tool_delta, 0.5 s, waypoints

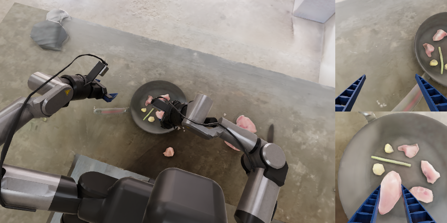R -21 881 249, -45 86 22, 42 -1 91, 38. L -267 800 354, 33 85 42, 80 -1 -61, 100. Camera 931, 0 96 29, 100 0 0

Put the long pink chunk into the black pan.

R488496525501500501510 L500500500500500500501
